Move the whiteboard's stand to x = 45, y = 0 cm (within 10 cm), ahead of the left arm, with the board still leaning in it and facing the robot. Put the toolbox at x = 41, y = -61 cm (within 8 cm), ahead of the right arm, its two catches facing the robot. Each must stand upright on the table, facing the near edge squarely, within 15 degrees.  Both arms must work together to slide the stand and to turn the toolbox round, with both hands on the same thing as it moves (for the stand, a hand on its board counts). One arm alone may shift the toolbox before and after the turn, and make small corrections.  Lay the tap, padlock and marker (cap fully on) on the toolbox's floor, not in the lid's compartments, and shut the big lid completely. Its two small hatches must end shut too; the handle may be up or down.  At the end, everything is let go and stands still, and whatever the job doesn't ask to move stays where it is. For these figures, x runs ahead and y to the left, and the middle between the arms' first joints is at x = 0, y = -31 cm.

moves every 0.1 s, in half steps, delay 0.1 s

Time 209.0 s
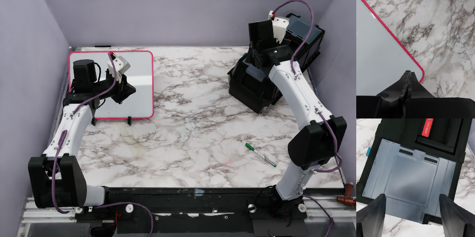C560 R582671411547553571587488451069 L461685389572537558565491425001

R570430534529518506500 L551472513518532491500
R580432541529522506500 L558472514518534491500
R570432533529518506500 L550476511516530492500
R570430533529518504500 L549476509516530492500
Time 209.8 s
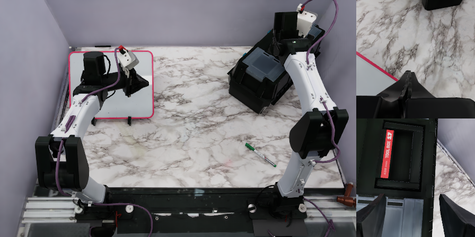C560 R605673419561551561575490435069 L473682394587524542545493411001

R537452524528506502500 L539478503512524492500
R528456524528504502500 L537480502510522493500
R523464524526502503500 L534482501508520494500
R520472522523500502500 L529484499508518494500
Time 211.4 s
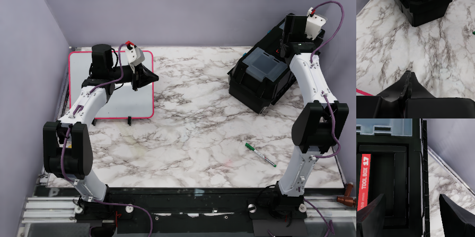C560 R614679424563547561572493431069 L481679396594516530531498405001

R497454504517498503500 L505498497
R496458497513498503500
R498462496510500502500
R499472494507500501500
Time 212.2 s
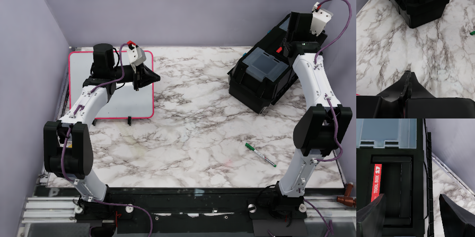C560 R613672424562543566573499432069 L482679396595516528529497404001

R501506502
R501506502
R500506500
R500506500
R500506500
R500506500
R500506500
R500506500
R500506500
R500506500
R500506500
R510522511
R517538521
R523552529
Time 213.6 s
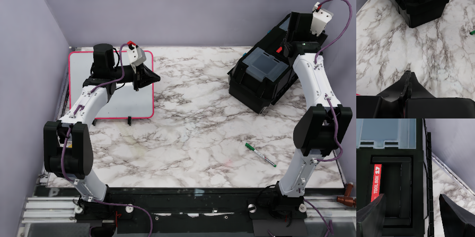C560 R614672424562542566573499431069 L482679396595516528529497404001

R525564532
R515554526
R509544522
R506534522
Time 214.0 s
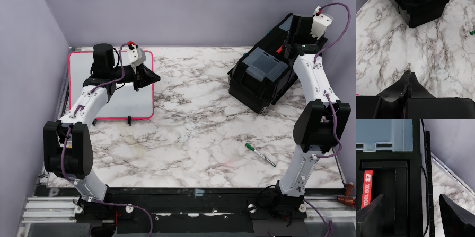C560 R618679428563543565572500430069 L482679396595516528529497404001

R508534521
R510540520496496497500
R511542517496496497500
R507540514496496497500
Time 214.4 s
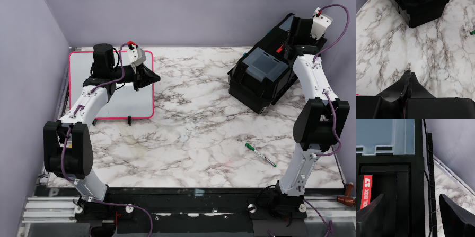C560 R619682430563543565572500430069 L482679396595516528529497404001

R504536513496496497500
R503530512
R503532510
R502534508
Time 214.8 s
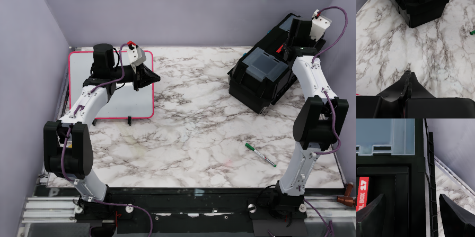C560 R620684431563543565572500431069 L482679396595516528529497404001

R501532506
R500528504
R500524504497496499460
R500522504497496499460
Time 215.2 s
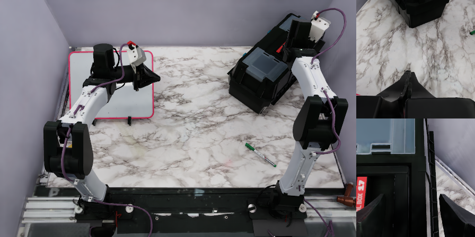C560 R620685431563543565572500431060 L482679396595516528529497404001

R500520504496496497460
R503520501495498498460
R503518501496498497460
R503520501495498498460
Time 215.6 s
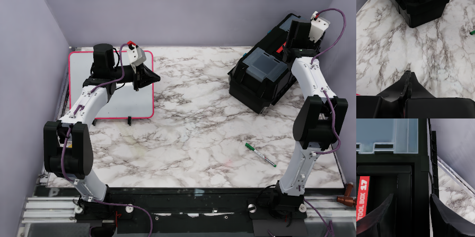C560 R619686431562543566573501432045 L482679396595516528529497404001

R503518501
R502518499
R502518499
R502518499
R502518499
R502518499
R502518499
R502518499
R493510495495498498505
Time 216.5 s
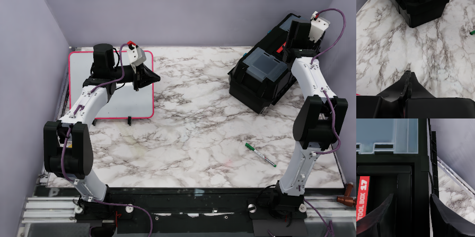C560 R619686431562542566573500432045 L482679396595516528529497404001

R484500490
R457502476
R432502462
R412504448
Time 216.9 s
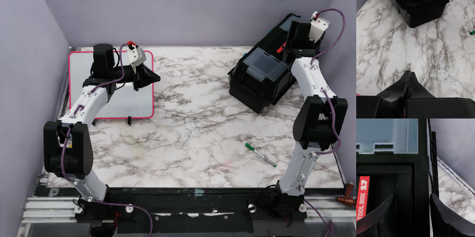C560 R619686431563540566572501431045 L482679396595516528529497404001

R390504436492498502500
R376504434491496504500
R371504436491494504500
R371504436492492506500
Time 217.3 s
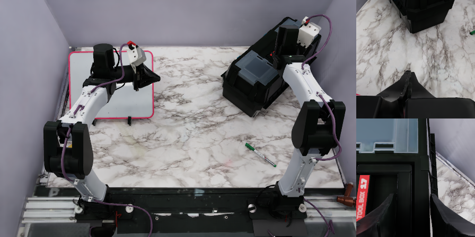C560 R608686424567539564570498428045 L482679396595516528529497404001

R371502436492490506500
R372502434493490508500
R373502433495490507500
R375502432491492509500
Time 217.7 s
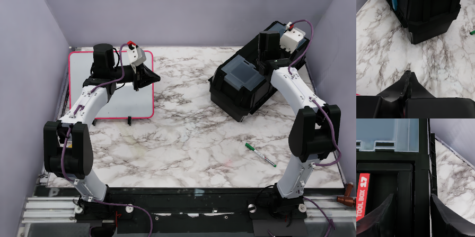C560 R593686416566539564570497429045 L482679396595516528529497404001

R377502431490492512500
R380502432486492516490
R381502429484492517490
R379502430481492520504
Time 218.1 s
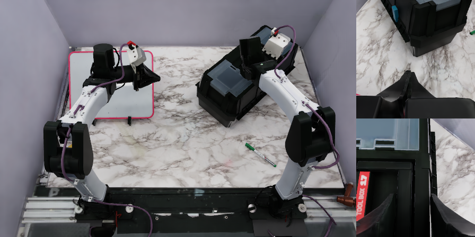C560 R581686410566542563570497429045 L482679396595516528529497404001

R377502431481492520500
R381502434481494520500 L512512510
R390502438483496520490 L520522519
R411502446486496518490 L522526523
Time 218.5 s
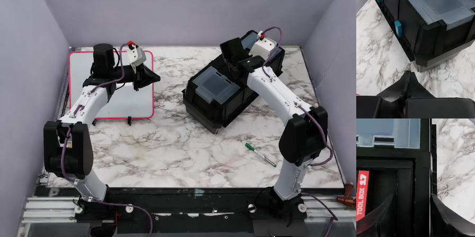C560 R567686404562551561572496430045 L482680396595516528529498404001

R431502454489496514504 L527530527
R445502460491496513500 L525524528
R450500467493496512500 L525518528
R455502471492496511500 L520510522
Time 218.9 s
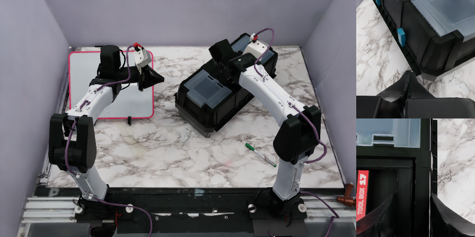C560 R562686400561554559571496430045 L486685400595517527528497404001

R458502474494494510500 L516508519
R460500477494494510500 L513504518
R463500478495494509500 L513506518
R463500478495494509500 L517510516
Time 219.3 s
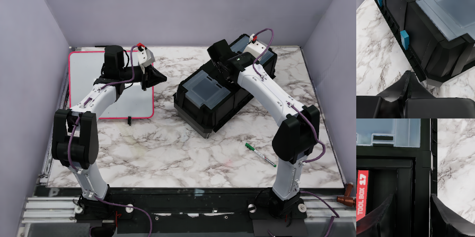C560 R561686400560554558571496430045 L487687402595516528528498404001

R463500480495494509500 L516510514
R467500483495494507500 L516508514
R474500488496494506500 L513506514
R485500496498496505500 L510502511
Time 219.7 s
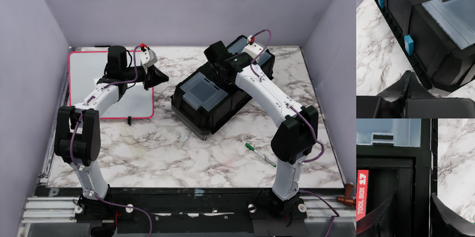C560 R558686397559557558572496431045 L489689403595517528528498404001

R494498501 L507500505
R497498504 L504498505
R497498504502500504490 L504496505
R497498504502500504504 L504498505
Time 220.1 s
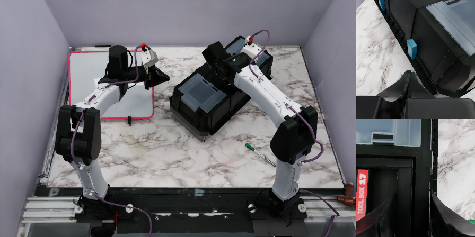C560 R557686397558557558573496431045 L489689404595517528529498404001

R497498504 L504498505
R499498503 L505498502
R497498504
R497500504
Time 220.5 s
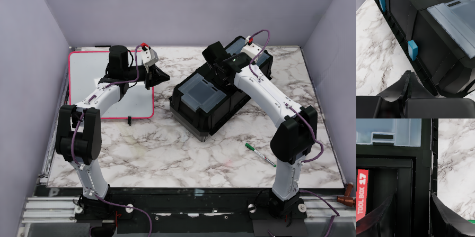C560 R557686397558557558573496431045 L490689404595516528529498404001

R497498504
R497498504
R499500503501500502490
R499498503
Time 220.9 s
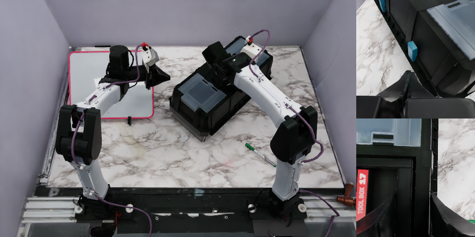C560 R557686397558557558573496431045 L490689404595516528529498404001

R499498503501500502504
hold
hold
R500498504503500501490
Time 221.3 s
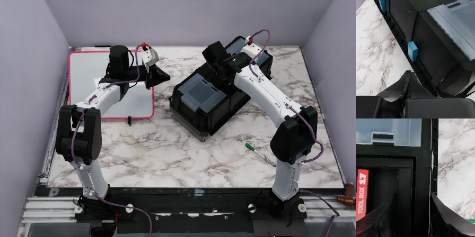C560 R557686397557558558573496432045 L490689404595516528529498404001

hold
R502498504503500501504
hold
R500498504503500501490
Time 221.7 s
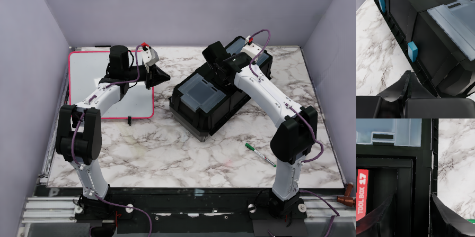C560 R557686397557558558573496432045 L490689404595516528529498404001

R500500504
R500500504503500501504
hold
R501500502503500501490
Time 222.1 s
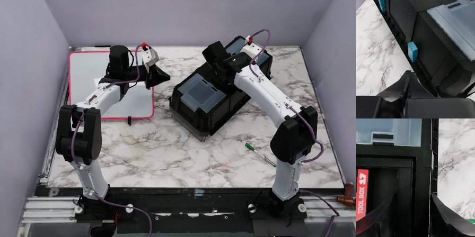C560 R557686397557558558573496432045 L490689404595516528529498404001

hold
R501500502502502499504
hold
R503500501502502499490
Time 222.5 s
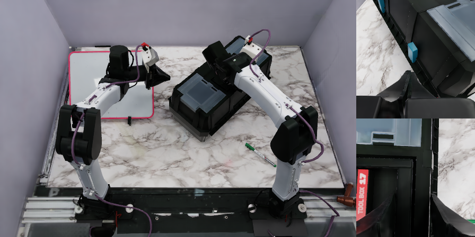C560 R557686397557558559573497432045 L490689404595516528529498404001

R503498501502502499505 L518514496
R503496501 L539528492
R503496501 L556540488
R503496501 L565552482
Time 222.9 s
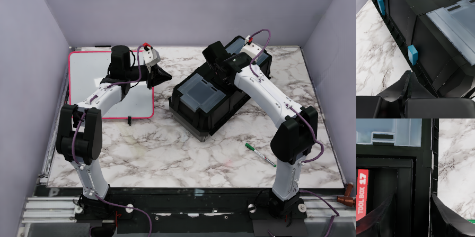C560 R557686397557558559573497432045 L494689404595515528528500404001

R503496501 L550548475494500501500
R503496501 L535534476494496501500
R504494503504498498500 L521518474496494500500
R503494505505496496500 L514512473496494500500
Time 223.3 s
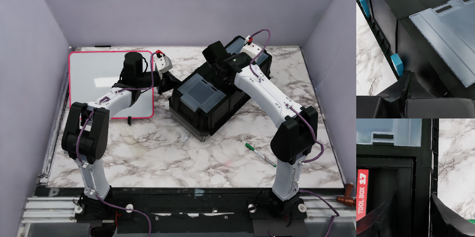C560 R557686397557558559573497432045 L502695401595517526527499404001

R502492513511484490500 L514504460496492497500
R503492519517472485500 L513492449500490496500
R502492526522462480500 L520482437502490495500
R500492531522458476490 L530474430504492494500
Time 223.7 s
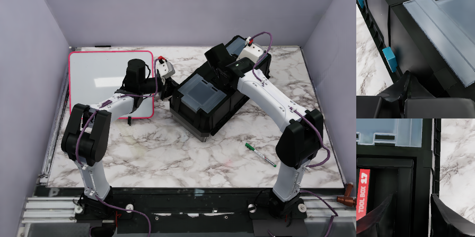C560 R557686398552553567578501438046 L503699396593518532533497406001

R494492538518454478490 L533470435504494494500
R489492546515452481490 L534474437504496494500
R484492546509450487504 L534476439502498495500
R482492545505448491500 L537478435502500495500
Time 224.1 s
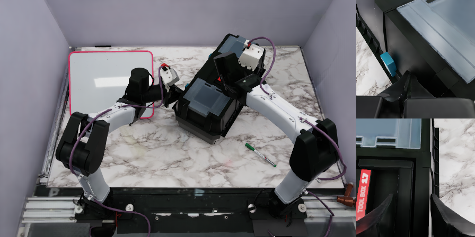C560 R558686401542543580588501453045 L506697391591518538538498408001

R478494542500446491490 L541478433
R476496537498444492490 L544478431499504494500
R470496535499442494490 L546478435499504494500
R466496535500442496504 L548478439499504494500
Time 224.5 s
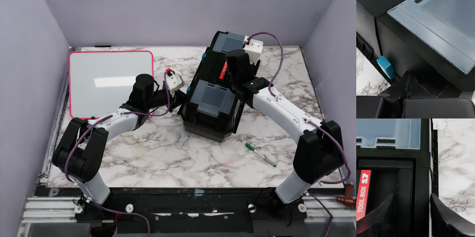C560 R558686407526543587596499471045 L509697386589519541542499409000

R459496534498440496500 L550478444499504494500
R452496535499438498490 L550478448499504494500
R446496535499436498490 L550478453499504494500
R439496534500438500504 L547478459499502494500
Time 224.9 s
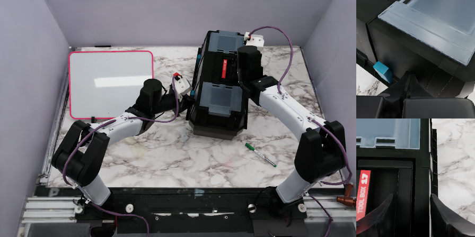C560 R559685412510543590599498490045 L516697381589519542543499410000

R438496528500446500500 L537478466502502495500
R436496525500450500500 L533476473501500493500
R440496518500454500500 L531476476500500491500
R442496517498454501500 L532474480497498490500
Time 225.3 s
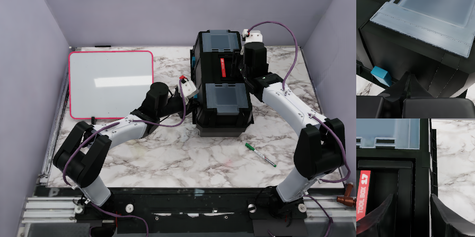C560 R557685417495543590600498507045 L519697379588520544545498411000

R443498515498456501500 L535474481499498489500
R447498510498462501500 L530472483499500489500
R450498507498464501500 L529472486501500488500
R453498505498466501500 L531472487501500488500
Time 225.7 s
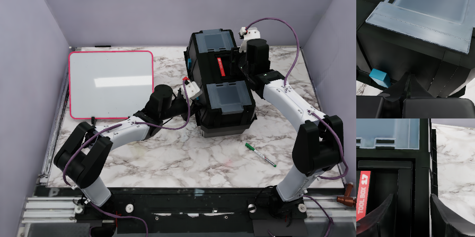C560 R555685419486543589599499516045 L521697378587521545547496412000

R457498503498470501500 L529472490504500489500
R459498502498474501500 L525472492504500489500
R462498499498478501500 L522470494505502491500
R463498498497480499500 L520472495505502491500
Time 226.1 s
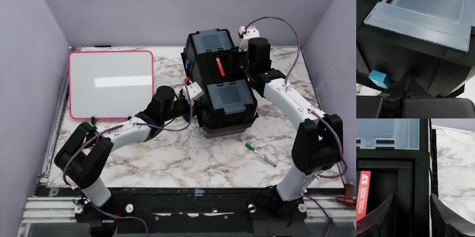C560 R554685419482543589598499520045 L522697377586521546548495412000

R463498498497480499500 L520472495506504490500
R463498498497480499500 L520472495506504490500
R467498496498482501500 L518472496506504490500
R471500494498486501500 L516472497506504490500
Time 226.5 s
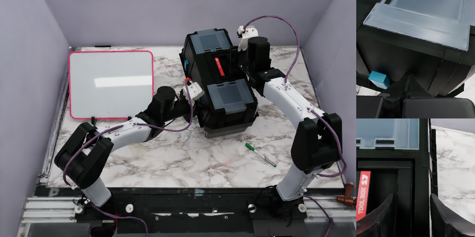C560 R553685420480543588597498523044 L523697377586521546548494412000

R474500493498488501500 L517472498506504490500
R476500492498488501500 L515472499507504492500
R476500492498488501500 L515474499507504492500
R485502496498492501509 L487474491507494496500
R491504500498498501500 L457476481506486499500
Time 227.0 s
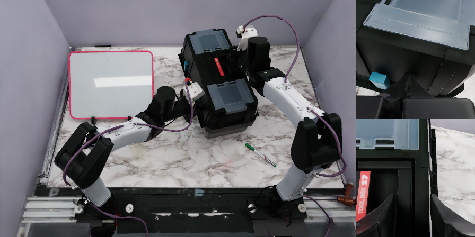C560 R553685420479543588597498524044 L523697377586521546548494412000

R500506504498502501514 L429478473506478504500
R509508509498506501500 L404484467504472509500
R512508507497508499500 L417496481503474510500
R522512509497512495490 L441518493497480513500
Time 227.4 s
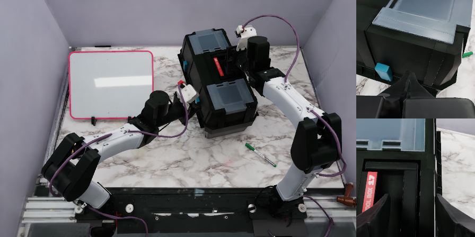C560 R550684420475542587596501527058 L516689372583516553554498416000

R524514508497512495460 L462540499493488512500
R522514509497512495460 L469550500491492513500
R519514506496510495460 L472546498493492512500
R519514506496510495460 L474544497493494512500
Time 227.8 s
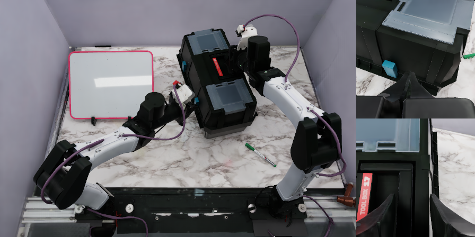C560 R551684420476542588597501526044 L514690372582517555556498417000

R519514506496510495460 L477536498495494512500
R521514506495510498490 L484518499497496508500
R524512504495510503490 L490502503
R529508504493508512490 L495492503
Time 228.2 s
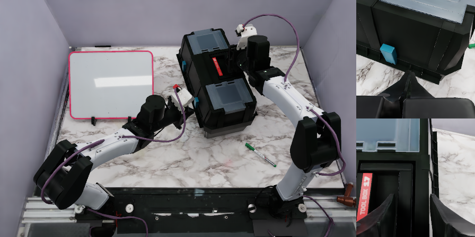C560 R551684421476542588597501526044 L511696371579524556558498419000

R536506505491508522490 L496488502
R546504507486508536490 L500490500
R554502509484506548490 L502494499
R558504509480506554490
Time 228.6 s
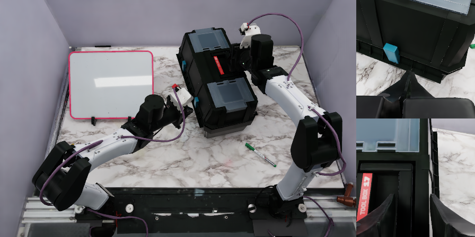C560 R554684422472541587596512526044 L511694372579523557559499419000

R558506509481506556490
R555512508481506556490
R555514507481506556490
R555518507479506557490
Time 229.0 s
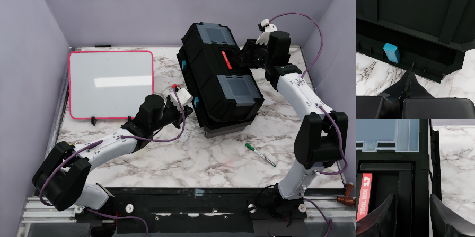C560 R560683424461538584589538524044 L511694372579523557559499419000

R553520508479506557490
R552524506479506557490
R549526505479506557490
R548530503479504557490
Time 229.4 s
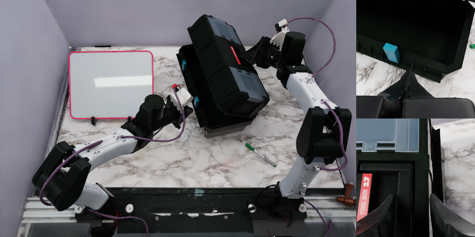C560 R567684425452533581576561520044 L511694372579523557559499419000

R546532502479504557490
R543536501479504557490
R540538500479504557490
R538540499479504557490 L523508511496498502500
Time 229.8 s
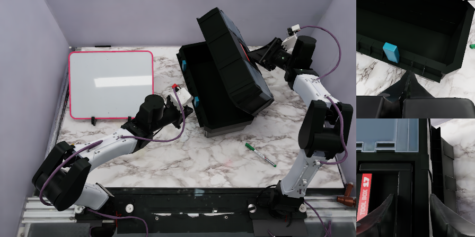C560 R573687427444524580555582514044 L511694372579523557559499419000

R535542498481504556490 L545516518495496507500
R530544497481504556490 L563524529492494511500
R530544497481502556490 L578522535490494512500
R527544496482502554490 L571518536490492512500
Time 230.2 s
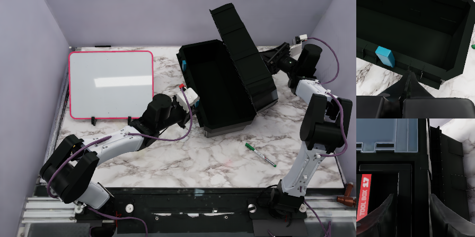C560 R579692428440513579531595507044 L520698375577528557559500419000

R522540496484502548490 L561520533490490512500
R516534492485502538490 L548522525489490510500
R512534492485502538490 L533528517490492507500
R512532492487502537490 L520530513492494506500
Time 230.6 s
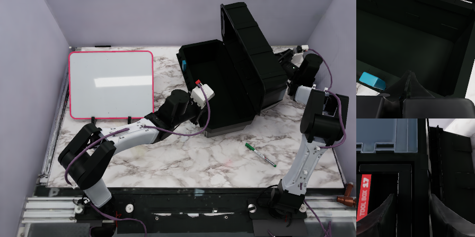C560 R581696429439506579514599503044 L526701378575533558561501421000

R509532491486502536490 L514528511493494504500
R506526490488500530490 L512524507494496501500
R504522489491500522490 L513518505
R501518488492500520490 L513516505
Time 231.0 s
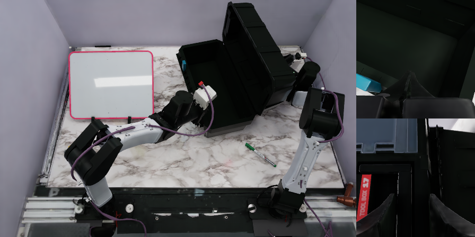C560 R583700430439500579498600498044 L526705379573535559562501422000

R501516488493500517490 L511522504
R501514488494500514490 L510524502
R498512487494500514490 L507522501
R498512487495500512490 L505522497
